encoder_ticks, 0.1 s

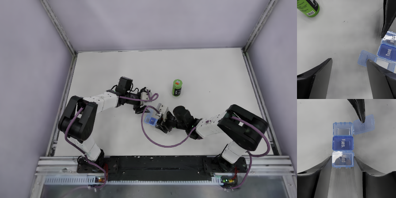R joints 50 93 25 40 -14 -8, 211 8 30, 35 81 -47, 92 -40 0, 39. L joints -24 98 50 -6 49 57, 301 54 63, 5 -85 -53, -99 4 -16, 63. Camera -170 15 955, 49 4 -87, 0 -100 -4
2619,3111,2329,2500,1889,1952,39,1778,3162,2622,1984,2608,2693,63

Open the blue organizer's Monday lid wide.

2619,3111,2329,2500,1889,1952,0,1779,3159,2624,1974,2611,2695,64
